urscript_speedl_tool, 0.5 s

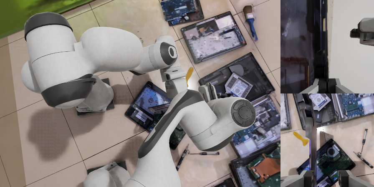R 252 780 50, -2 100 7, 22 7 -97, 33. L 160 828 79, 23 18 -96, 10 -98 -16, 3. Camera 1123, 0 99 16, 100 0 0

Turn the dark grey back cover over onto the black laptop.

speedl(in_tool([0.004, -0.022, 0.006, 0.00, 0.00, 0.00]), a=5) # right
rq_move(140) # right
speedl(in_tool([-0.008, 0.005, 0.012, -0.08, -0.05, 0.00]), a=5) # left
rq_move(255) # left
